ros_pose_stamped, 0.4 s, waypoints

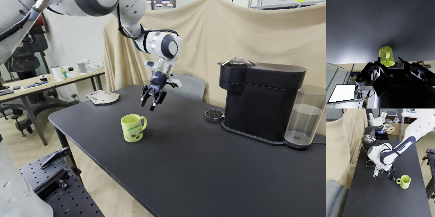R 538 166 116, -59 3 -80, -5 -100 0, 62. Camera 89 -421 472, 61 65 -45, 71 -71 -6
pose: {position: {x: 0.5379, y: 0.1659, z: 0.1157}, orientation: {x: -0.950, y: 0.021, z: 0.312, w: 0.009}}
gripper: {position: 0.0617}

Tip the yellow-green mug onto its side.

pose: {position: {x: 0.4999, y: 0.1614, z: 0.0486}, orientation: {x: -0.913, y: 0.022, z: 0.407, w: 0.013}}
gripper: {position: 0.0623}
